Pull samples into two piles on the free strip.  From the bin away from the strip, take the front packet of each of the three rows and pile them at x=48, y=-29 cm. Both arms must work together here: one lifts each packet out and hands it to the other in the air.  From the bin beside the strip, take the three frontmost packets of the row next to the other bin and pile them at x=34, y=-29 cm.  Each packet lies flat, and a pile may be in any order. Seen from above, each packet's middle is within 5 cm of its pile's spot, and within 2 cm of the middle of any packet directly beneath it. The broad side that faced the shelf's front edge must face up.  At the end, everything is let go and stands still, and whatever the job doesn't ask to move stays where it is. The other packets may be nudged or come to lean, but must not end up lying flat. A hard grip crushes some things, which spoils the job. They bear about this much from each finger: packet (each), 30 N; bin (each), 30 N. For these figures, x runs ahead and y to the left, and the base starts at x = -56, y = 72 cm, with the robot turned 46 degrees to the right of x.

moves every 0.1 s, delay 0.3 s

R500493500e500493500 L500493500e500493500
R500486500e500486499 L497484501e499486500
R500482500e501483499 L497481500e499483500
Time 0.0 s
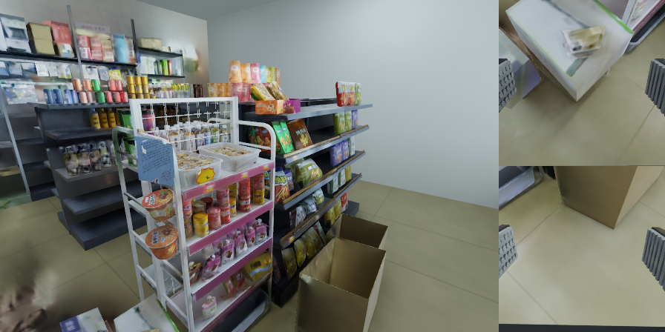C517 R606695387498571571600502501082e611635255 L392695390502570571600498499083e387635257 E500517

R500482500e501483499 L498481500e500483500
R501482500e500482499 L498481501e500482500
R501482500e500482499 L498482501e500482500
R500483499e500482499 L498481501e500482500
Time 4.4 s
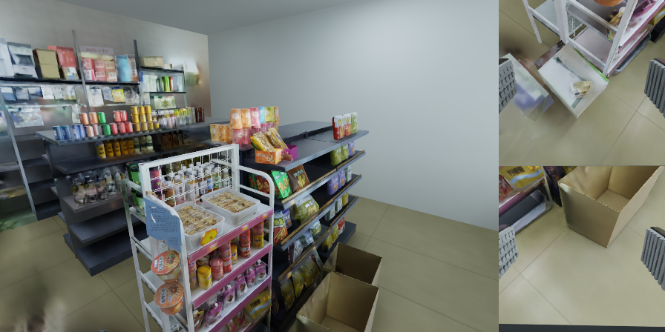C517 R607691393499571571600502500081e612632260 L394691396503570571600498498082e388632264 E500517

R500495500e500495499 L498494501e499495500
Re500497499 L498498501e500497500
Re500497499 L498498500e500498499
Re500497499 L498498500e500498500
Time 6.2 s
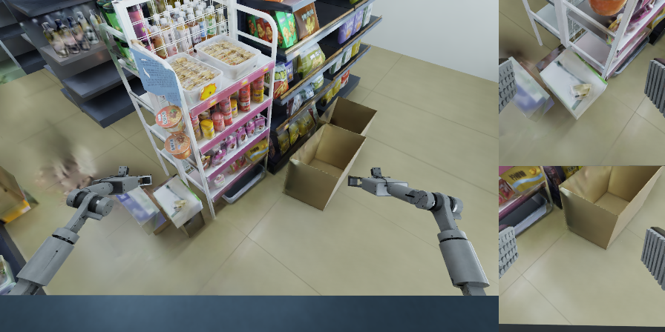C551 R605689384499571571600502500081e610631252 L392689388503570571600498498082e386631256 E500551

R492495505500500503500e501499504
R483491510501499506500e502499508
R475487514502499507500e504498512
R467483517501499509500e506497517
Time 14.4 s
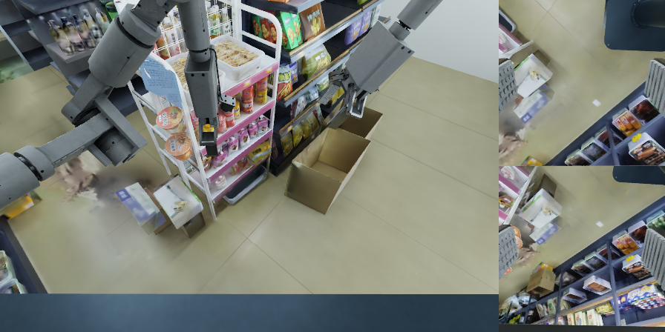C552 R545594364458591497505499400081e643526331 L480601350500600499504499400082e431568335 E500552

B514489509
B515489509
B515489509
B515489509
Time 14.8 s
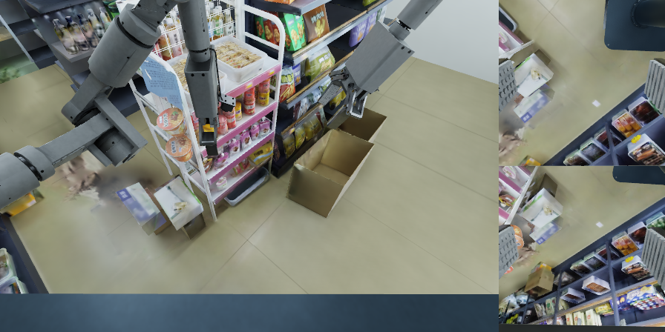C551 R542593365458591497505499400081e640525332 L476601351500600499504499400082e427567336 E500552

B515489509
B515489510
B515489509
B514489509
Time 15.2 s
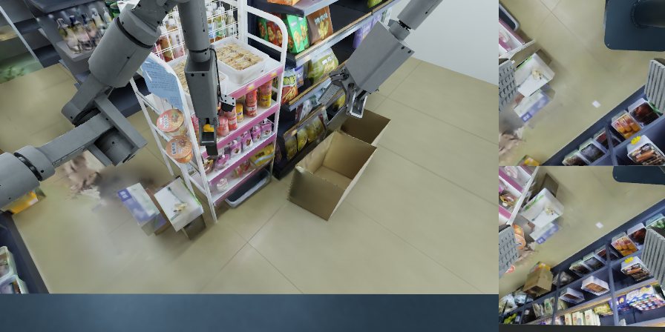C551 R545596365458591497505499400081e643527332 L479603351500600499505499400082e430570335 E500552

B514489509
B514489509
B515489509
B515489509
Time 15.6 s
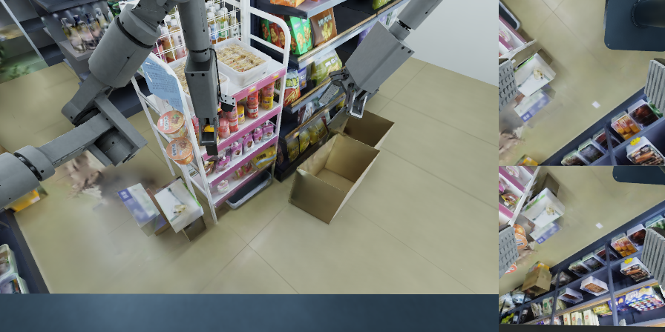C551 R545594362458591498504499400081e643526329 L480601349500600499504499400082e430568333 E500552

B515489510
B515489510
B514489509
B514489509
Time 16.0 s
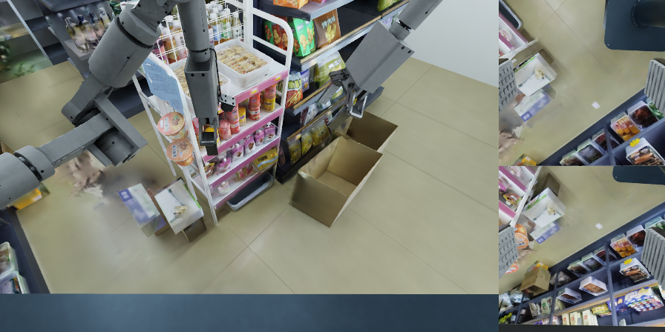C552 R544596362458591497506499400081e642528330 L479603348500600499505499400082e430570332 E500552

B514489509
B515489509
B515489509
B515489509
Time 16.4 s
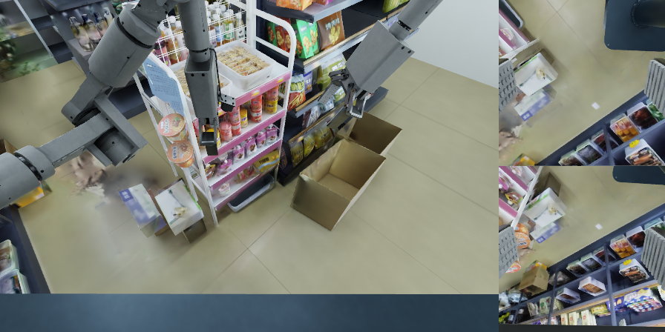C552 R543597361458591497506499400081e641529328 L478604346500600499505499400082e429571330 E500552

B515489510
B515489510
B514489509
B514489509
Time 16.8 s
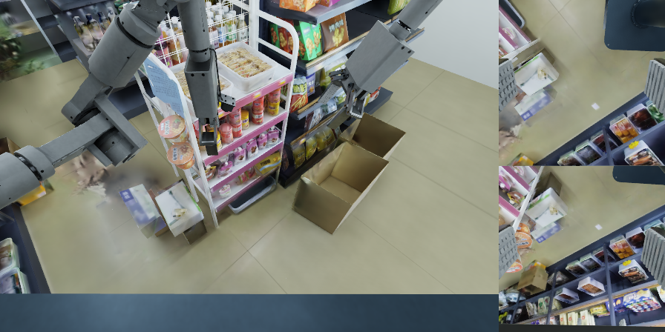C552 R542596361458591497505499400081e640528327 L477603347500600499504499400082e427570331 E500552

B514489509
B515489509
B515489509
B515489510
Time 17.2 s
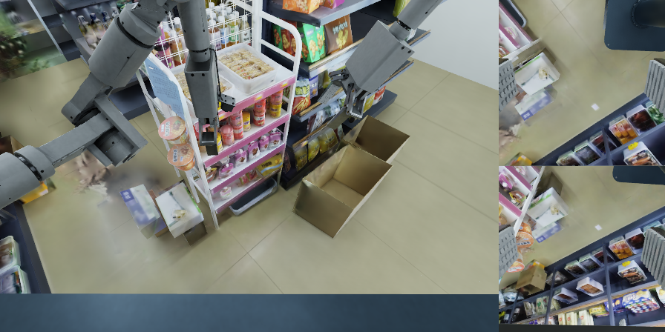C552 R542596362458591498504499400081e639528328 L476603348500600499504499400082e427570333 E500552

B515489510
B514489509
B514489509
B514488509
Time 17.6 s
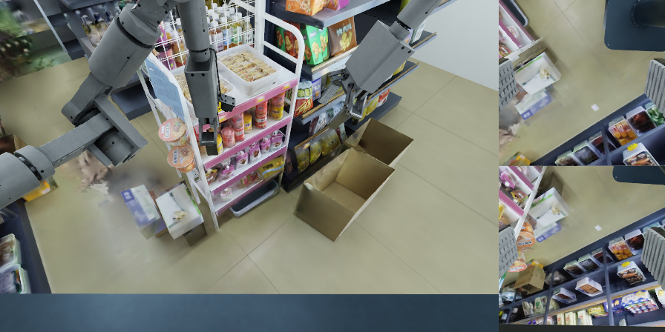C553 R544598359458591497505499400081e642529326 L479605345500600499504499400082e429572330 E500552

B515488509
B515489509
B515489509
B515489509
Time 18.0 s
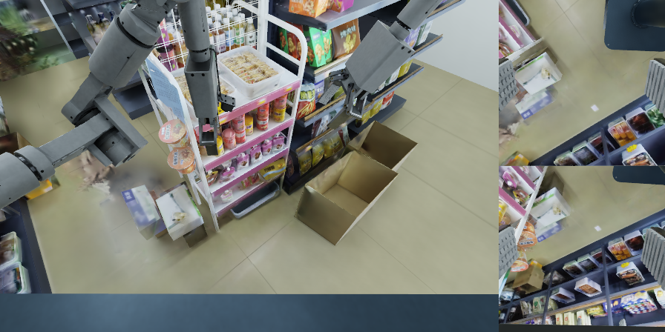C552 R545595364458591497505499400081e643527330 L480602350500600499504499400082e430569334 E500552

B514489510
B514489510
B514489509
B515489509
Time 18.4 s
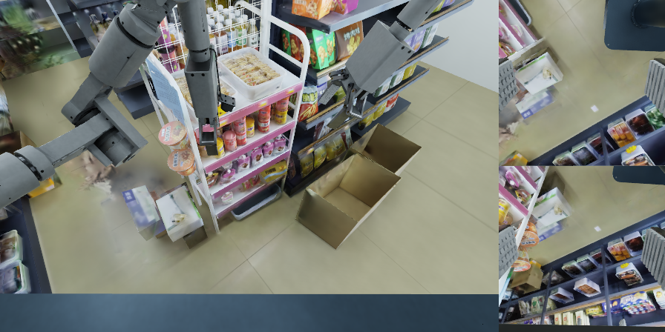C552 R544597362458591497506499400081e642528330 L478604348500600499505499400082e429571332 E500552

B515489509
B515489509
B515489509
B514489509
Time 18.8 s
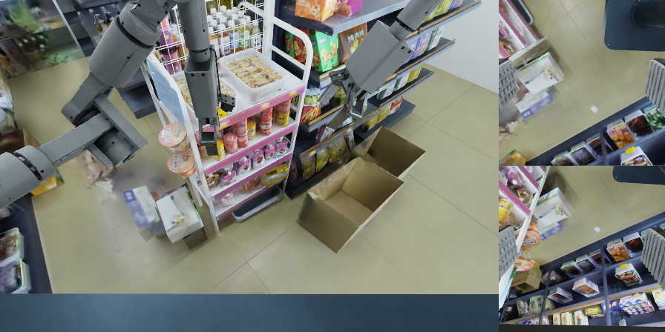C552 R541594359458591497506499400081e639526327 L476602344500600499505499400082e426568328 E500552

B514488510
B514488510
B514489509
B515489509
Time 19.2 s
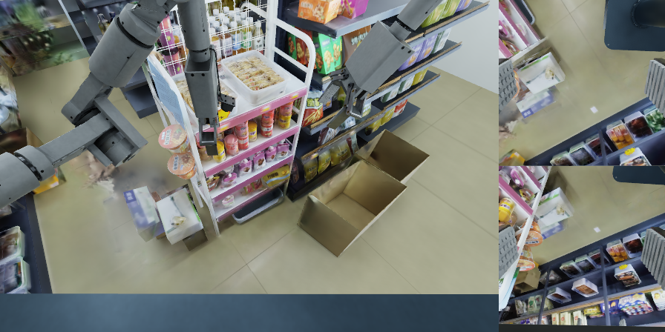C552 R545594360458591497505499400081e643526326 L480601346500600499504499400082e430568330 E500552

B515489509
B515489509
B515489509
B514489509
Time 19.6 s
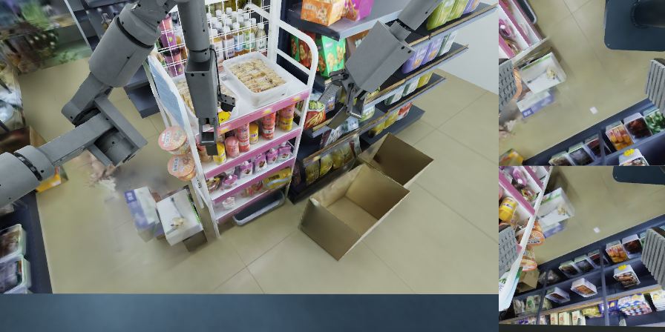C553 R546597359458591497505499400081e644529325 L481604344500600499504499400082e431571329 E500552

B514489509
B514489509
B514488509
B515488510
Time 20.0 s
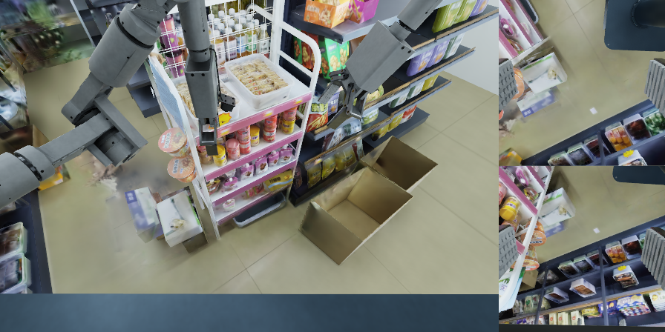C552 R545594367458591498504499400081e643526333 L479601353500600499504499400082e430568338 E500552

B515488510
B515489509
B515489509
B514489509
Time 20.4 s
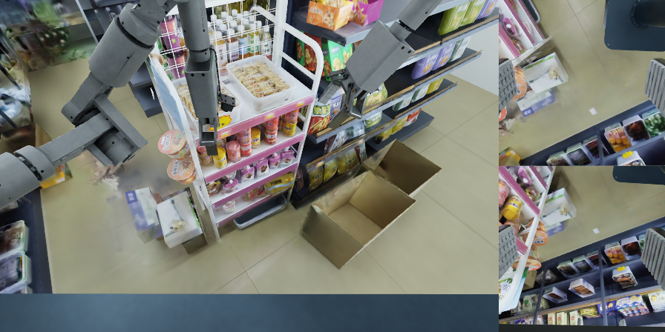C552 R544595363458591497505499400081e642526330 L478602349500600499504499400082e429569334 E500552

B514489509
B514489509
B514489509
B515489510
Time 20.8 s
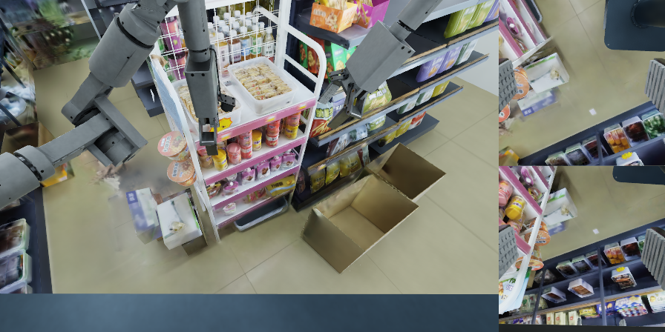C551 R549593364458591498504499400081e647525330 L484601351500600499503499400082e434567336 E500552

B515489509
B515489509
B514489509
B514489509
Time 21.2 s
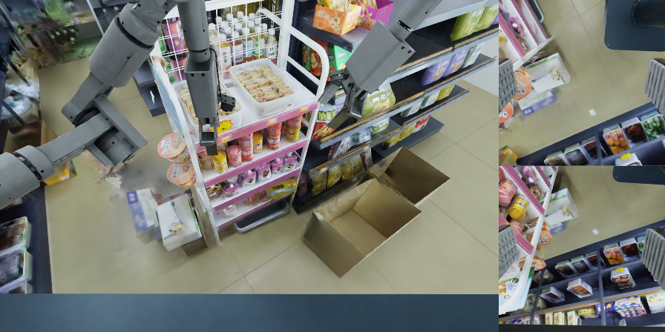C552 R545595362458591498503499400081e643527327 L480603349500600499503499400082e430569334 E500552

B514489510
B514488509
B515488509
B515488509
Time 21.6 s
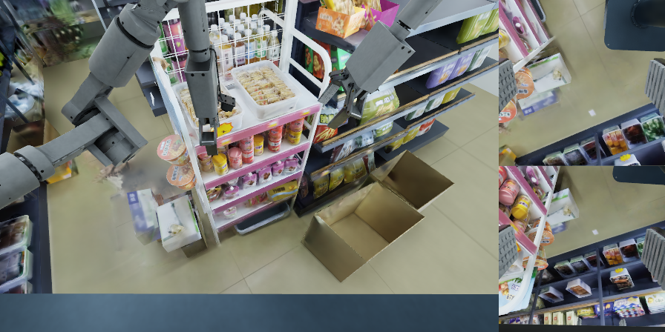C553 R540597363458591497506499400081e638529330 L475604349500600499505499400082e426571333 E500552

B515489509
B514489509
B514489510
B514489510
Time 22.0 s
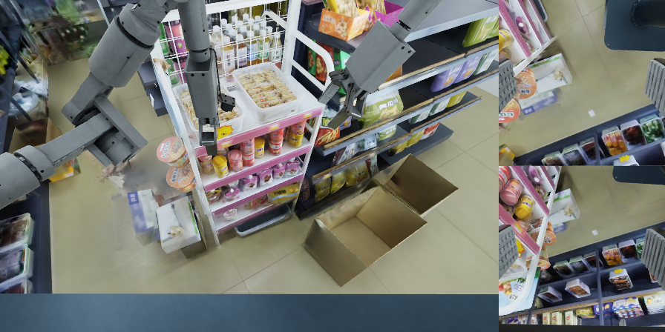C552 R543595363458591497505499400081e641527330 L477602349500600499505499400082e428569333 E500552

B514489509
B515489509
B515489509
B515489509
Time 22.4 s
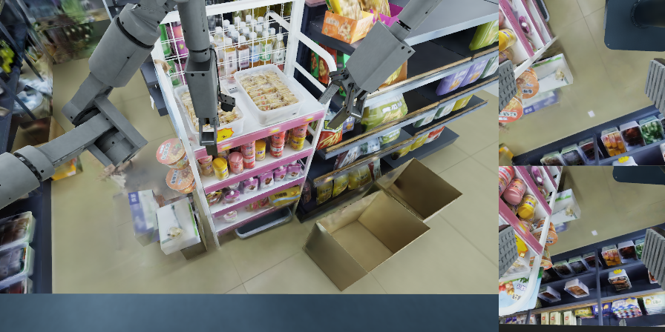C552 R544596362458591498504499400081e641527328 L478603349500600499504499400082e429570334 E500552

B514488509
B514488509
B514489510
B514489510
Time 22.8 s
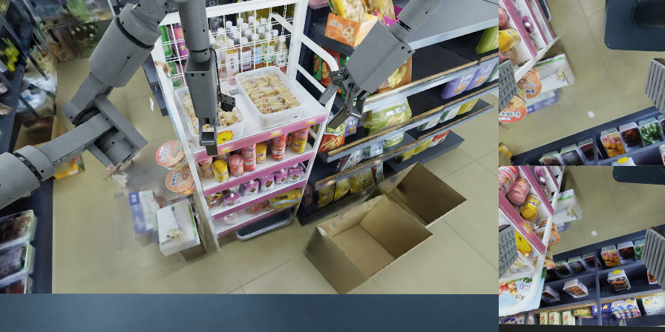C552 R544596361458591498504499400081e641528327 L478603347500600499504499400082e429570332 E500552

B514489509
B514489509
B515489509
B515489509
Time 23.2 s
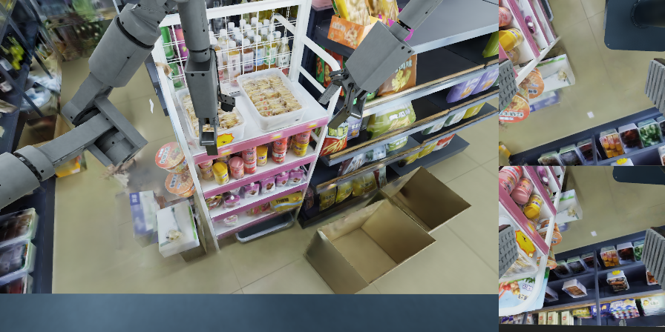C551 R549591366458591497506499400081e647523333 L483598351500600499505499400082e434565335 E500552

B515488509
B514488509
B514488509
B514489510
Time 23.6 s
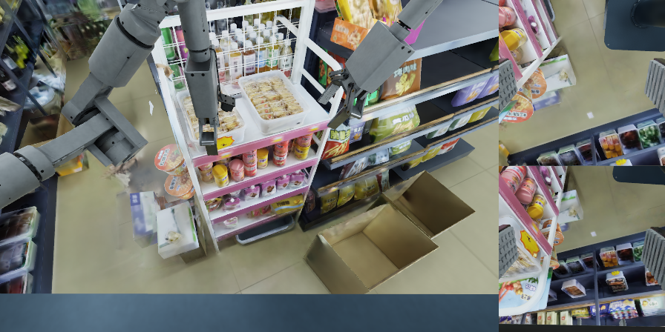C552 R544595362458591497505499400081e642527328 L479602348500600499504499400082e429569332 E500552

B514489510
B514489509
B514489509
B515489509
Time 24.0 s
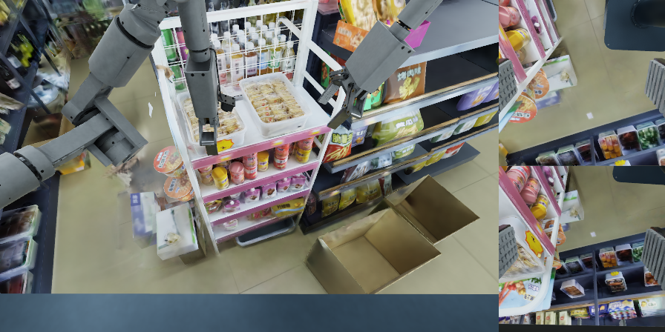C552 R547599360458591497505499400081e645530327 L482606346500600499505499400082e432573330 E500552

B515489509
B515489510
B514488509
B514488509
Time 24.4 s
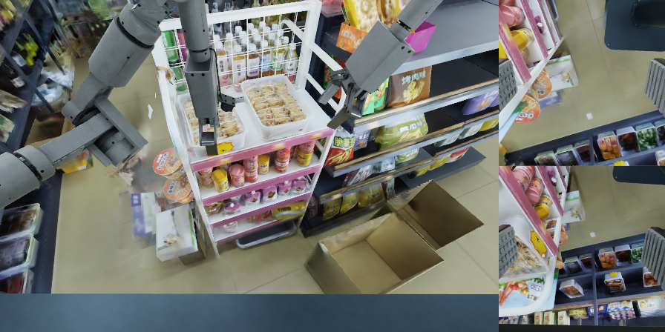C552 R540593362458591497505499400081e638524328 L475600348500600499504499400082e426567332 E500552

B514488509
B514489509
B514489509
B514489509
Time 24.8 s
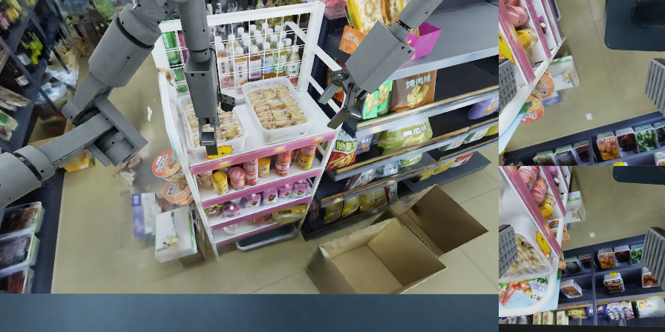C552 R545596363458591497505499400081e643528329 L480603349500600499504499400082e430570334 E500552

B514489510
B515489510
B515489509
B515489509
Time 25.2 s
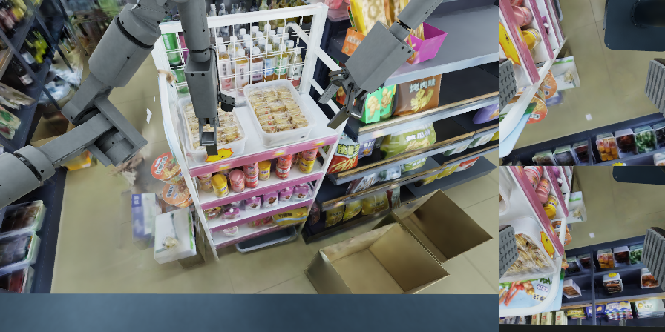C551 R542595362458591497505499400081e640527329 L477602348500600499504499400082e427569333 E500552

B514488509
B514488509
B514488509
B514489509
